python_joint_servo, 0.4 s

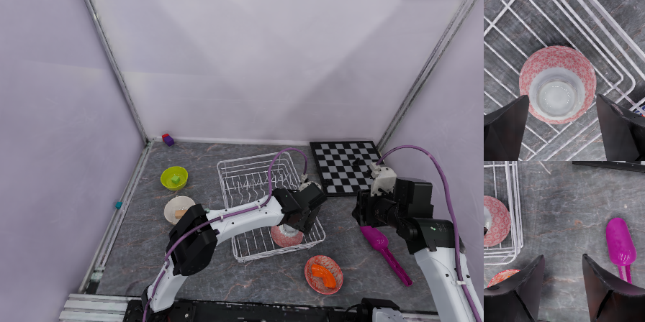R joints -1 55 60 -49 -9 -8, 259 -286 235, 72 15 -68, 20 -98 -1, 40. L joints -60 121 103 -43 -17 -26, 282 -109 117, 49 -27 -83, -48 -88 -1, 69. Camera -120 47 885, 65 3 -76, 5 -100 0
right.servo_j([-0.024, 0.953, 1.049, -0.852, -0.165, -0.146])
right.gripper.move(0.040)
left.servo_j([-1.043, 2.105, 1.805, -0.748, -0.304, -0.456])
left.gripper.move(0.069)

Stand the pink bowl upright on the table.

left.servo_j([-1.043, 2.117, 1.754, -0.722, -0.316, -0.450])
